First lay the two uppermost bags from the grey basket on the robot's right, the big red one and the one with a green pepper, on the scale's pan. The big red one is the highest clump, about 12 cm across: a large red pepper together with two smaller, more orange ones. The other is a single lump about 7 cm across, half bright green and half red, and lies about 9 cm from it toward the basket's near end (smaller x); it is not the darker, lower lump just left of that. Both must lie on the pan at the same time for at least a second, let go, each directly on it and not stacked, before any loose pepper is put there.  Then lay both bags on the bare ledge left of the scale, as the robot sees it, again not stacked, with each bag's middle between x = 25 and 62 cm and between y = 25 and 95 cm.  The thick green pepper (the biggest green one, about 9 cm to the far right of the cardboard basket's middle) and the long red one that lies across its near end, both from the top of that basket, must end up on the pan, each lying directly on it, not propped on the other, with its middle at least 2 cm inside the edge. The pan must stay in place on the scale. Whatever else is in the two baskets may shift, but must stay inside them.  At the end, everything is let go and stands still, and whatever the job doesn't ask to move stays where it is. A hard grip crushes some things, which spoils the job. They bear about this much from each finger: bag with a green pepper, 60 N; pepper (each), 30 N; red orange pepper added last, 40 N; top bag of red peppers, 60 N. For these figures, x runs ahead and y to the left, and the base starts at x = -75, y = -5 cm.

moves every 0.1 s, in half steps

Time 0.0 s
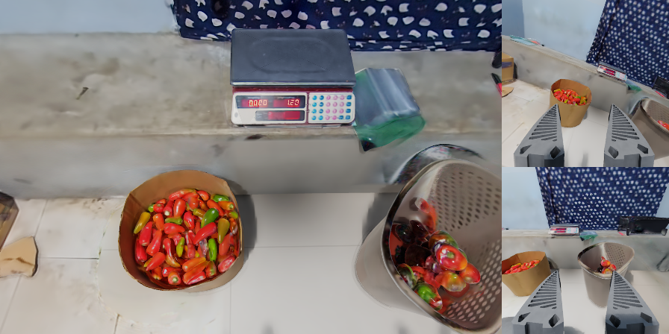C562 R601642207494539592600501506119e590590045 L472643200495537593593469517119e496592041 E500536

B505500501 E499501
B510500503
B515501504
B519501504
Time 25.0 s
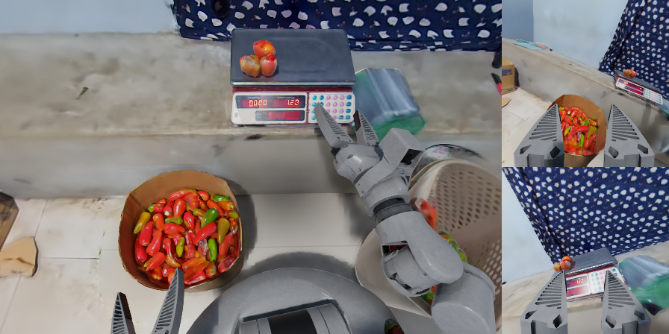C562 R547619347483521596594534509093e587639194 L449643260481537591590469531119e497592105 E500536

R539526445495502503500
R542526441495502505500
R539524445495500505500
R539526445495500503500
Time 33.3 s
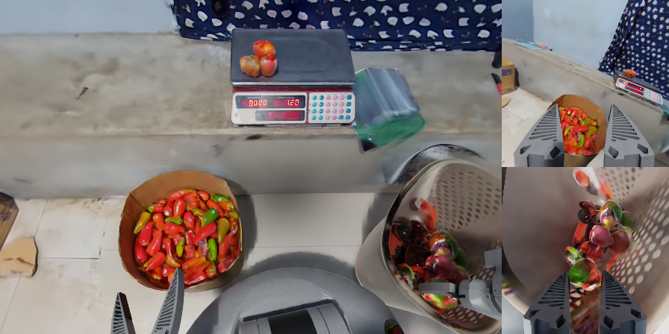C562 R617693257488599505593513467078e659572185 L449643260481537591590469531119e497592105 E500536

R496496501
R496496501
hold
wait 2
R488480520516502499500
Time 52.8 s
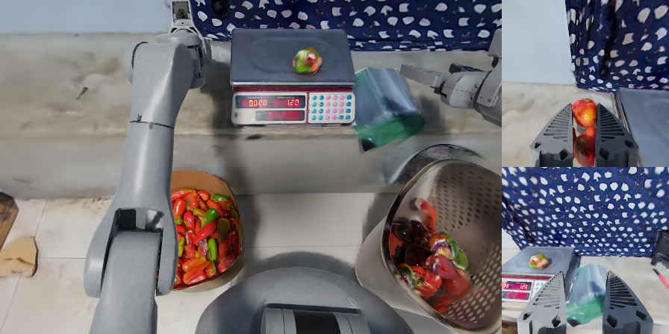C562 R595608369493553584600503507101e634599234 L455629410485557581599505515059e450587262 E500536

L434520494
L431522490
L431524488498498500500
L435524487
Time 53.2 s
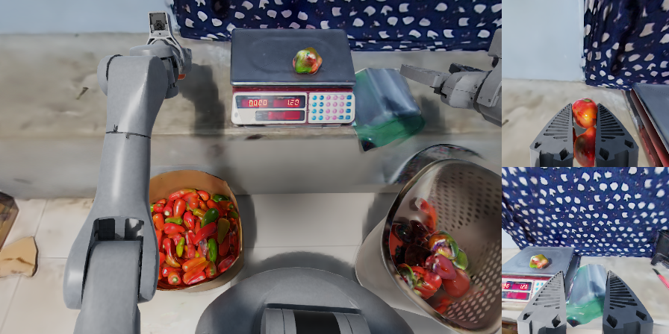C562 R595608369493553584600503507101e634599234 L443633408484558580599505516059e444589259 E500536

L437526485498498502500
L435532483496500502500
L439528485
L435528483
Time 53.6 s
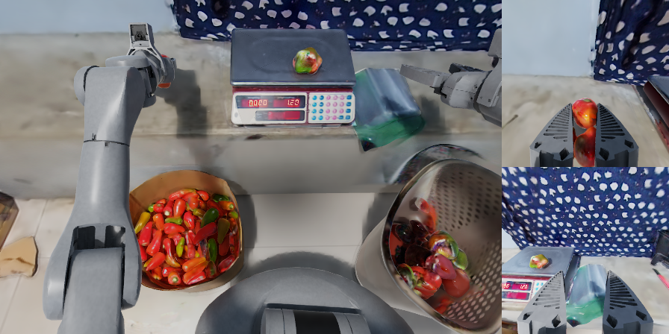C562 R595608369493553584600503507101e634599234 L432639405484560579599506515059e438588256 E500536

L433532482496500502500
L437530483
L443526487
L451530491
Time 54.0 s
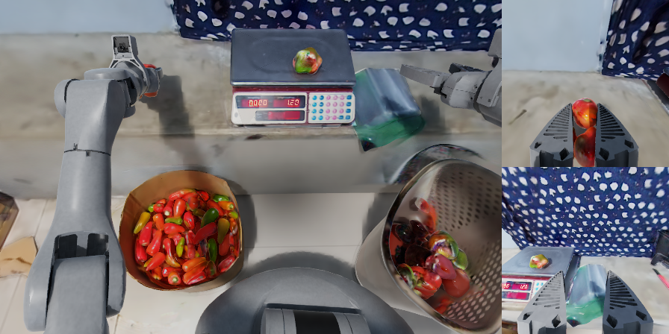C562 R595608369493553584600503507101e634599234 L423644402485561578599506515058e434588253 E500536

L459534490496500504500
L466526492
L476508497
L484508499
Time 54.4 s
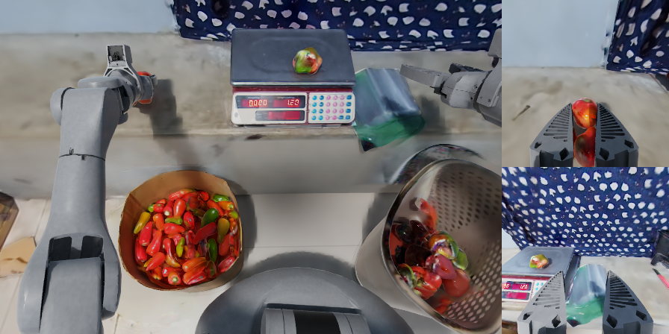C562 R595608369493553584600503507101e634599234 L417650400484562577599507515058e433588252 E500536

L490516499
L490518499
L492514500
L494512500
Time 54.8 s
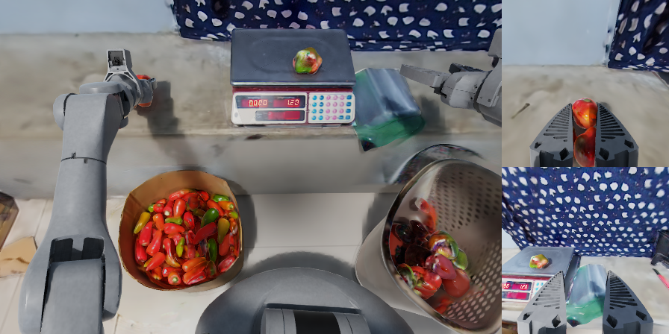C562 R595608369493553584600503507101e634599234 L416653400484562577599507515058e433588252 E500536

L496512500
L496512500
L496512500
L496508500
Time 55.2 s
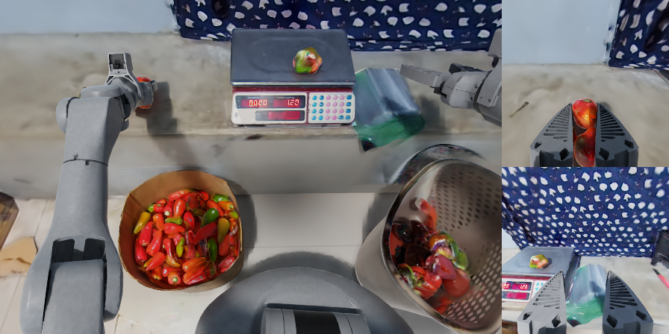C562 R595608369493553584600503507101e634599234 L415655400484562577599507515058e433589252 E500536

L498504500
hold
hold
L498502500500500502529
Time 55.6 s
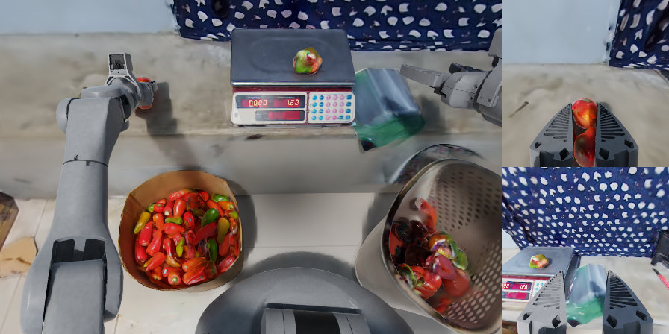C562 R595608369493553584600503507101e634599234 L415655400484562577599507515064e433589252 E500536

L498502500500500502529
L498500500500500500517
hold
hold
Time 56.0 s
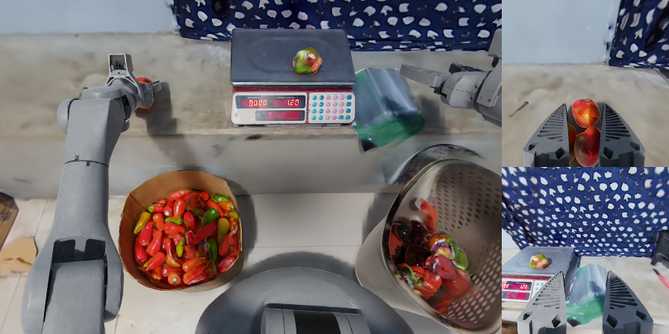C562 R595608369493553584600503507101e634599234 L415655400484562577599508515086e433590251 E500536

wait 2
L505468478504500502500
L512438453508500502500
L528434460504508506508
L537436482503514510508
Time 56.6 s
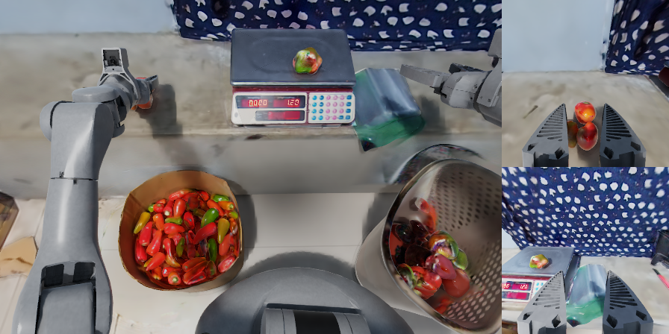C562 R595608369493553584600503507101e634599234 L418642395484557580599510513091e429595245 E500536

L554432507504514506512
L571444518502516504509
L579456512502514500507
L574462504504510498500
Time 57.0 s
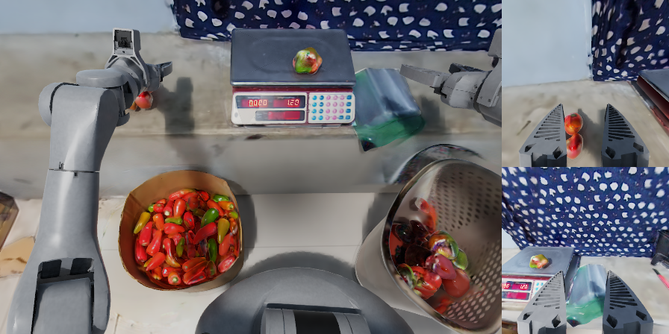C562 R595608369493553584600503507101e634599234 L431631397489555583599513504102e429593246 E500536

L566478498502508498500
L568486492502506496500
L576486490502506496500
L572490490500508496500
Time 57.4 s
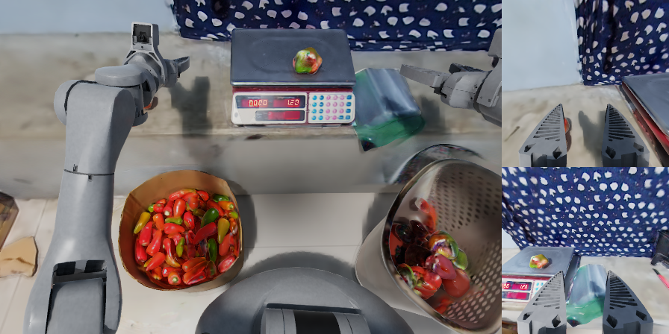C562 R595608369493553584600503507101e634599234 L443627396493553584599512500102e432596247 E500536

L570490490500508494500
L573488488502506494500
L571490488502506496500
L573492486502506496500
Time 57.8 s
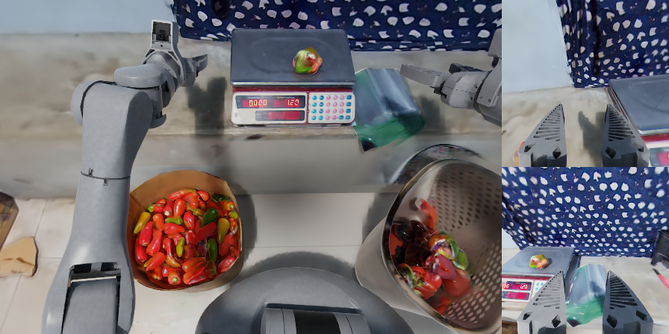C562 R595608369493553584600503507101e634599234 L456624395498552586599510497102e435599247 E500536

L575490486502506494500e510512499
L571494486502506494500e506506500
L561490487502506496500
L569486486502506496500
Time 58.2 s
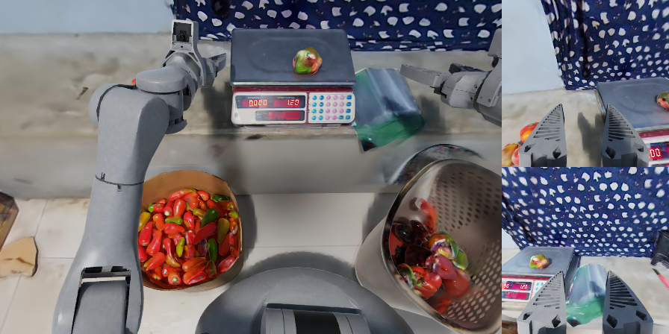C562 R595608369493553584600503507101e634599234 L468621393502550587600507494102e437601248 E500536

L571490486502506496500
L573492486502506494500
L577494486502508494500
L573496486500508496500e510502505
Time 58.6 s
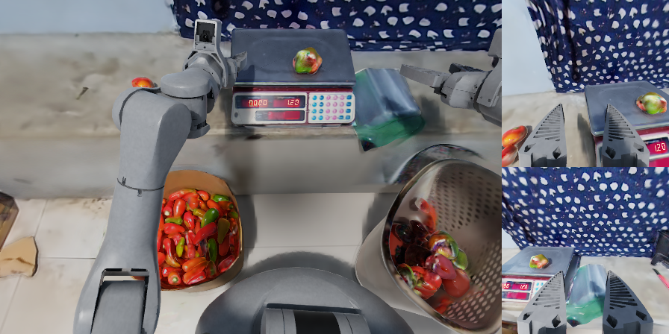C562 R595608369493553584600503507101e634599234 L482619391507548587599504490102e442604249 E500536

L571496486500506496500e510500507
L568486492504504496500
L568486492504506496500
L574492490502506496500
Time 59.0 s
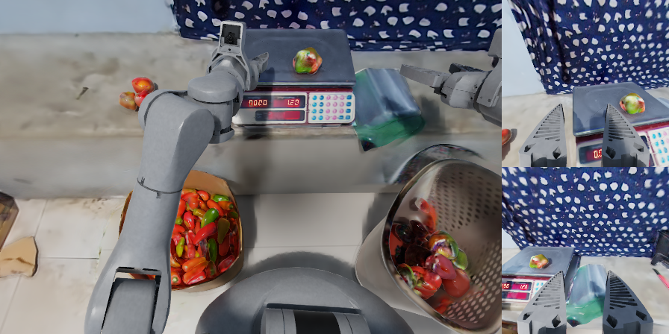C562 R595608369493553584600503507101e634599234 L495617389510547588599503487102e446604250 E500536

L578494490502506496500
L574494492502506496500e517496511
L568492494e515492513
L566494498502504498500
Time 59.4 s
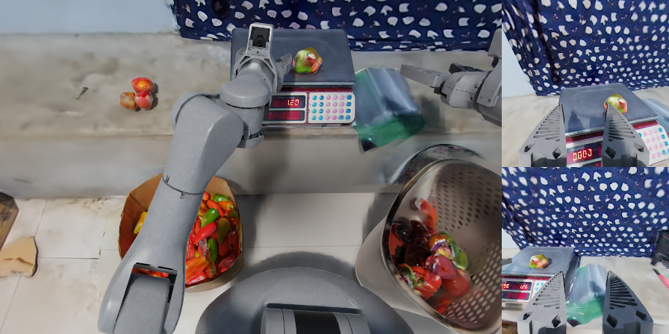C562 R595608369493553584600503507101e634599234 L509617388513546588599502484102e450604253 E500536

L566496496502506496500
L566500496
L564502501500504498500
L560502501
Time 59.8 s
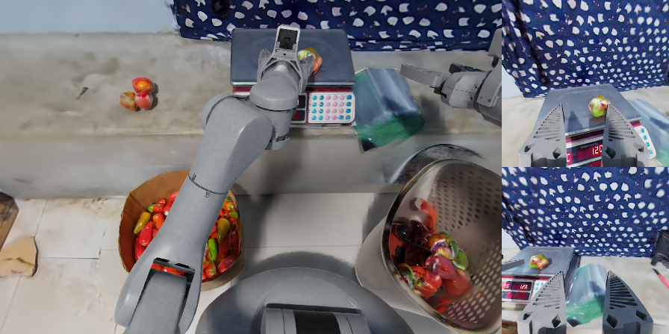C562 R595608369493553584600503507101e634599234 L522617387517545588598500481102e456604255 E500536

L538500500
L532500500
L528502503500502500500
L526502503e504492508
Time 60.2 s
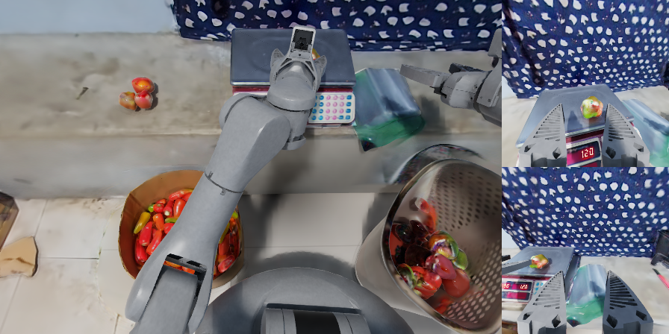C562 R595608369493553584600503507101e634599234 L528618388518545588598500480102e460603256 E500536

L520502501
L516502501
L518504499
L516502499
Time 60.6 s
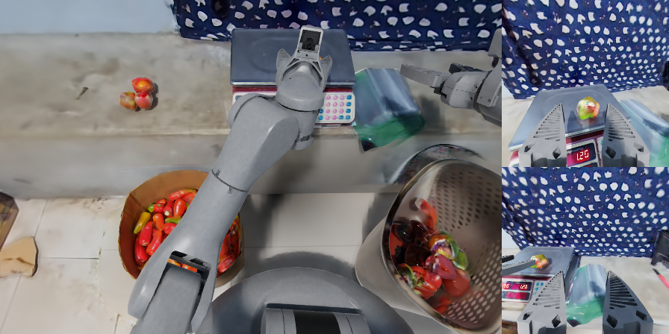C562 R595608369493553584600503507101e634599234 L531618388518545587598500480102e461602257 E500536

L514502499
L512502499502502500500
L512502501
L504502500
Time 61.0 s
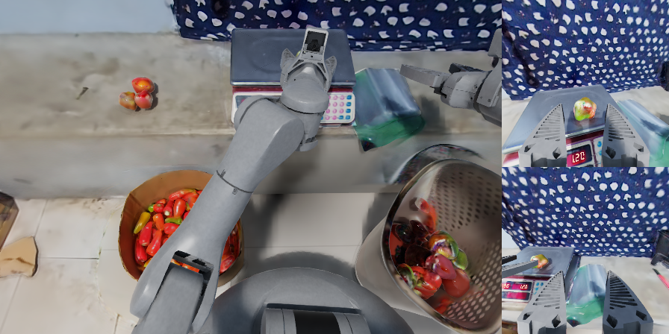C562 R595608369493553584600503507101e634599234 L534618388519544588598500479102e462602258 E500536

hold
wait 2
L505516512488500503500
L507532524476502505500
L512534529472502505500
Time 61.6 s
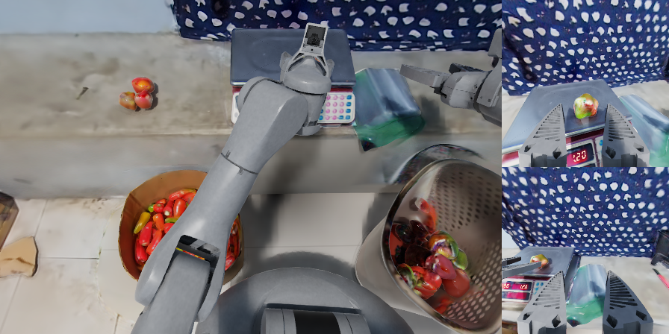C562 R595608369493553584600503507101e634599234 L533624392517554583598501479102e465595262 E500536

L514530531472502505500
L518530533478504503500
L518526537484502503500
L506518536494500502500
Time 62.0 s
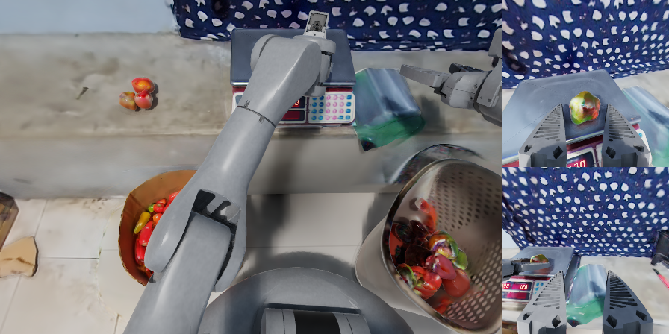C562 R595608369493553584600503507101e634599234 L536632398517566574597501477102e473578269 E500536

L508508530
L503506516500500500494
L502500504500498500494
L502496502500500500488
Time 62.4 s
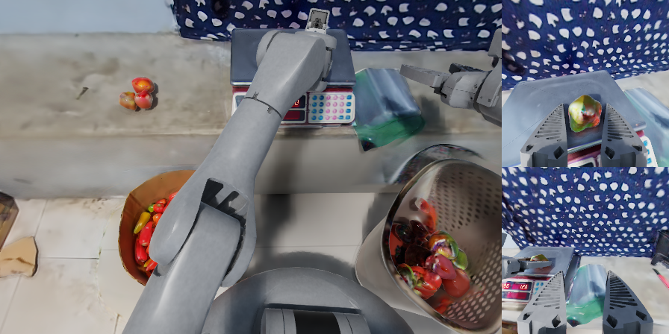C562 R595608369493553584600503507101e634599234 L537633401517566574597501477093e476573270 E500536

L502498500500500500488
L500498500500500500488
L500500500500500500488
L500502500500500500488
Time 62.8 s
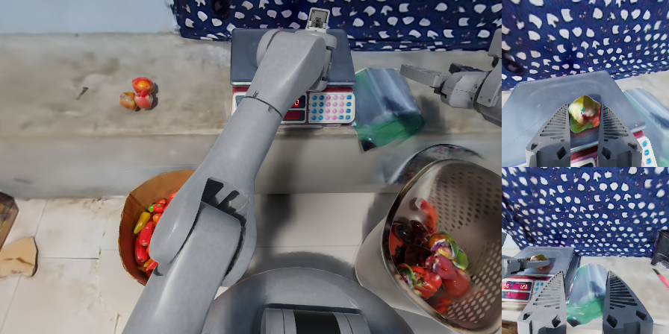C562 R595608369493553584600503507101e634599234 L537633401516566574597501477073e476573270 E500536

L500500500500500500488
L500500500500500500488
L500500500500500500494
L500500500500500500494
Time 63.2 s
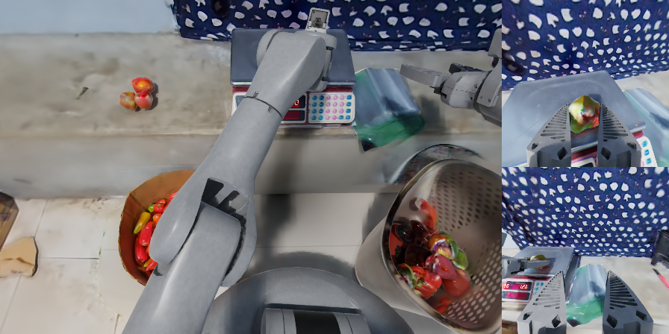C562 R595608369493553584600503507101e634599234 L537633401516566574597501477071e476573270 E500536

L500478498500500500494
L500454496500500500504
L504438496
L506438494
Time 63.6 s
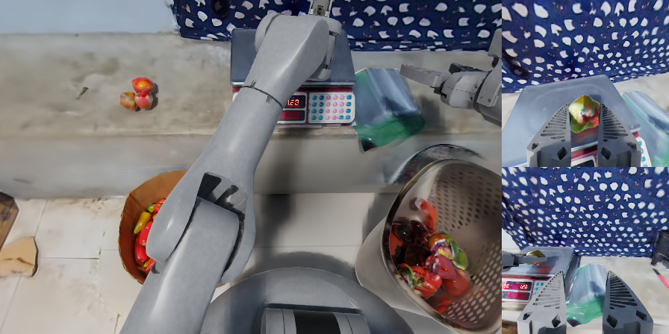C562 R595608369493553584600503507101e634599234 L536625400516566574598501478071e475571271 E500536

L506462496
L506484498
L506496498
L506498498
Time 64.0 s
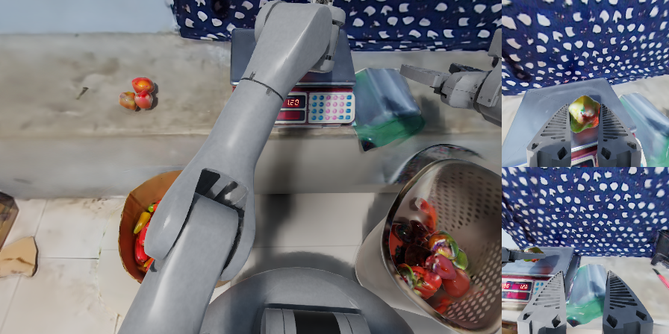C562 R595608369493553584600503507101e634599234 L536622400516565574598502478071e475569271 E500536

L504498498
L504498496
L504500498
hold
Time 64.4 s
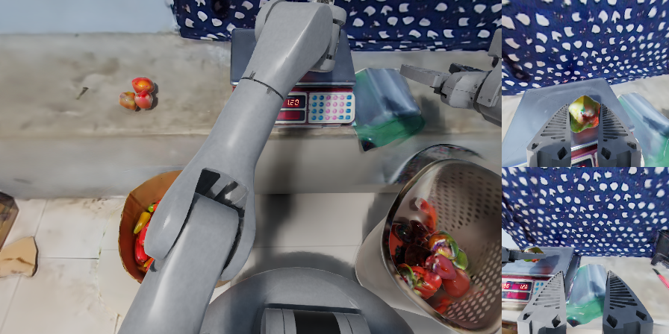C562 R595608369493553584600503507101e634599234 L536621400516566574597501477071e475569271 E500536

hold
hold
hold
L472494499
L442492499500498500500
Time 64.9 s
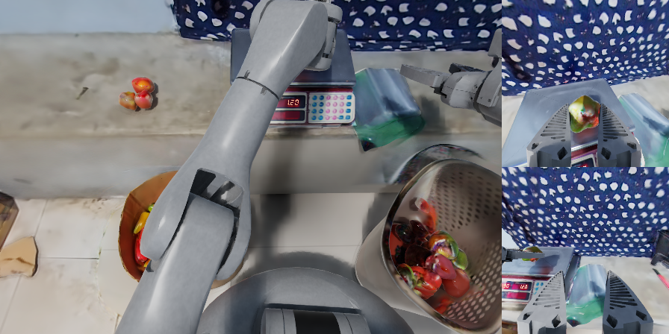C562 R595608369493553584600503507101e634599234 L534620400517565574597501477071e473570271 E500536

L432498500500496500500
L430500500500496500500
L426500498498496500500
L432500498
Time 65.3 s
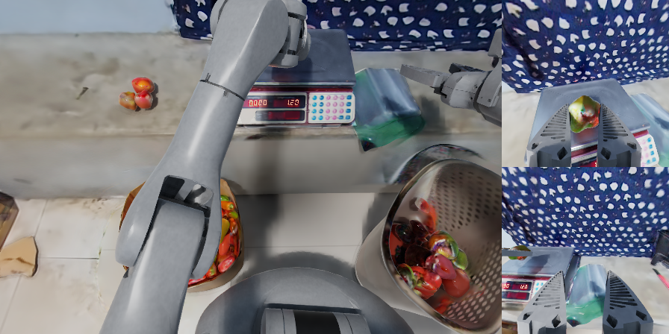C562 R595608369493553584600503507101e634599234 L522619400516565574598500480071e465573270 E500536

L434498498500496502500
L428498498
L432502500498496502500e458498492
L432502498498494500500e455494490
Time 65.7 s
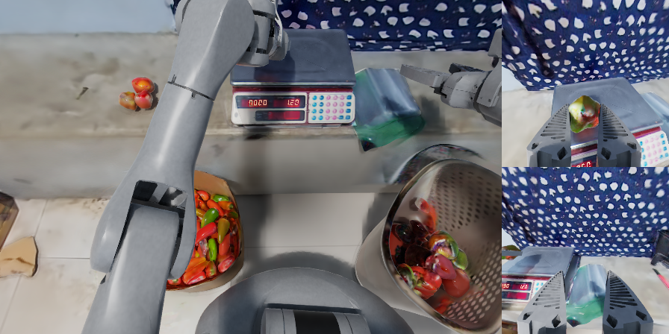C562 R595608369493553584600503507101e634599234 L509618399514566574598500481071e457575268 E500536

L422498500500494500500
L424498504502494502500
L432506500
L430510496500496500500
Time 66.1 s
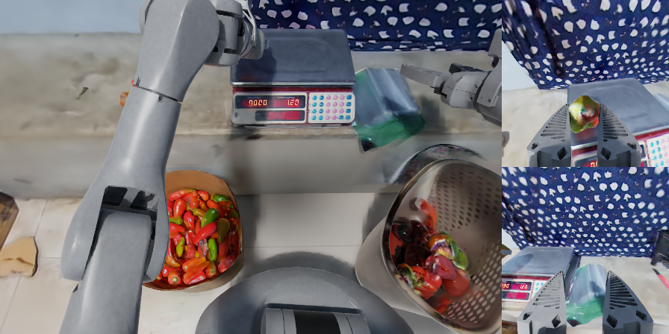C562 R595608369493553584600503507101e634599234 L495618400512565575599500485071e449574266 E500536

L432510496
L436516493498496500500e459494484
L430520494498496500500e457492482
L424510500500494502500
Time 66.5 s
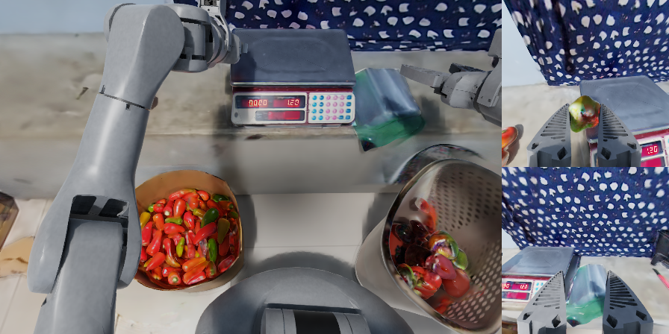C562 R595608369493553584600503507101e634599234 L482621399510566575599500487071e442574262 E500536

L432520498500494502500
L432530496500494502500
L438528495
L436532495502494502500
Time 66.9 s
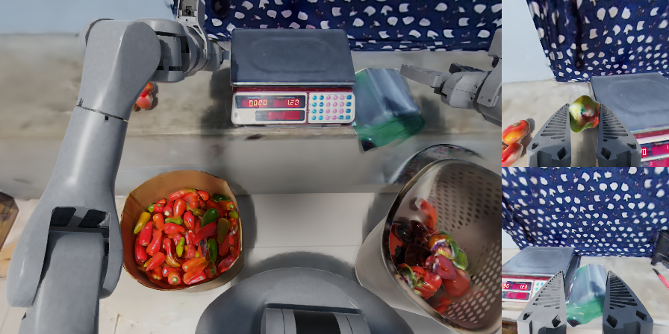C562 R595608369493553584600503507101e634599234 L471625398508566575599500490071e436576259 E500536

L434540496502492502500
L440542495500494502500e473502481
L446544495500494502500e475500481
L440544495500494500500
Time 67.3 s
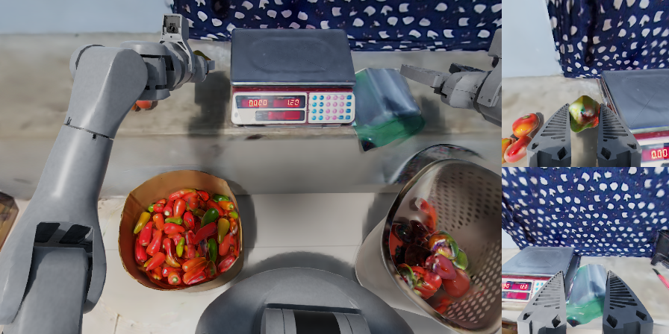C562 R595608369493553584600503507101e634599234 L461633397505565576600500493071e431578255 E500536

L450546493
L447550491500494502500
L439554491500492504500
L447550491500494502500
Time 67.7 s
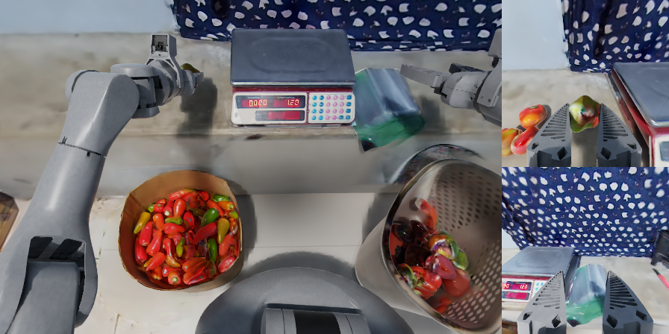C562 R595608369493553584600503507101e634599234 L452643396503565576600500497071e428581252 E500536

L458548494
L464548494498496502500
L468542494
L476532497
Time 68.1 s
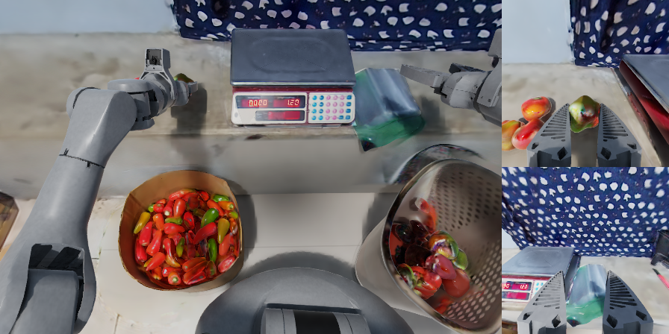C562 R595608369493553584600503507101e634599234 L447651395502566575600499498071e428583250 E500536

L480522499
L486520499e502516496
L488520499e504518496
L498528494
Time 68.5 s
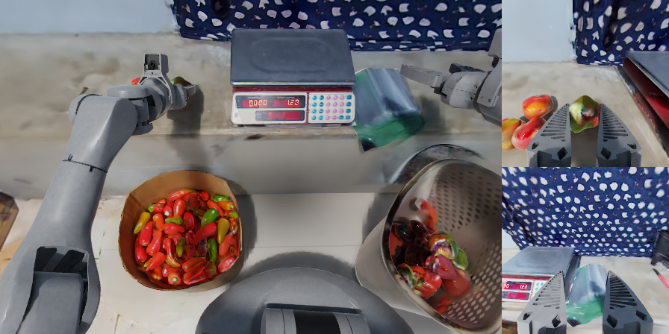C562 R595608369493553584600503507101e634599234 L445654395501566575600500498071e428585250 E500536

L496522496
L494514500
L496516500
L494516498
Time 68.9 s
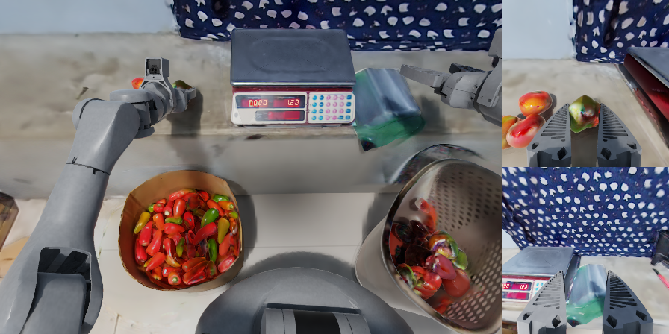C562 R595608369493553584600503507101e634599234 L445656395502566575600499499071e428585250 E500536

L494514498
L494510498
L496506500
L496504500
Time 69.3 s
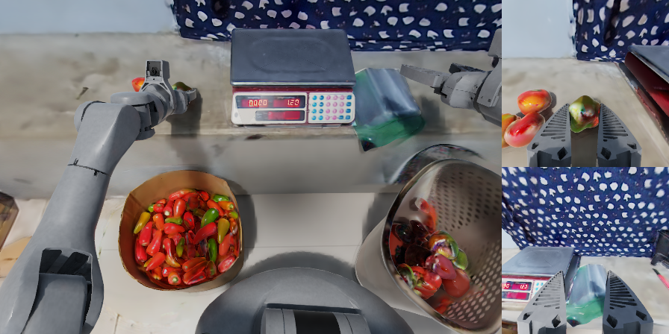C562 R595608369493553584600503507101e634599234 L445658394501566575600499499071e429586250 E500536

L496504500
L496502500
L496502500
L496502500
L498502500
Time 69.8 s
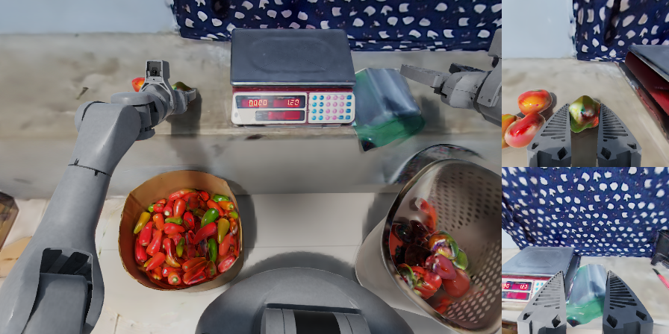C562 R595608369493553584600503507101e634599234 L444658395501566575600500499071e429586250 E500536

hold
hold
hold
L498502498500498502532
L498500498500498502532
